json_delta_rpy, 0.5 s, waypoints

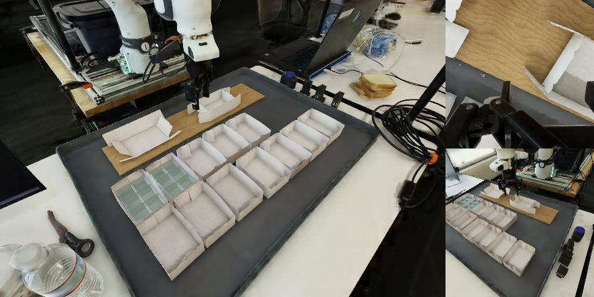R 429 -17 70, -1 0 -100, -46 89 1, 75. Camera 919 -362 469, -52 47 -72, 66 75 1

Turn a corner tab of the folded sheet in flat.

{"arm": {"position": {"x": 1.1, "y": -0.1, "z": -67.2}, "rotation": {"roll": -0.1, "pitch": 0.0, "yaw": 0.1}}}
